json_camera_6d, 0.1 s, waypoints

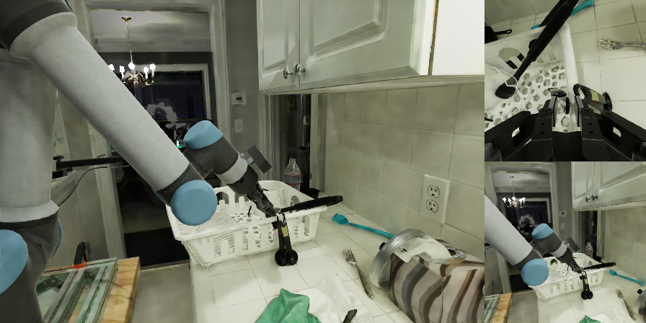R 73 125 737, 58 64 51, 27 44 -86, 22. Camera 429, -4 -98 -22
{"arm": {"position": [0.073, 0.125, 0.737], "rotation": [0.773, -0.629, -0.086, 0.266, 0.444, -0.855], "gripper": 0.022}}

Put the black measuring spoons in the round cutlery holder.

{"arm": {"position": [0.073, 0.125, 0.737], "rotation": [0.773, -0.629, -0.086, 0.266, 0.444, -0.855], "gripper": 0.000}}
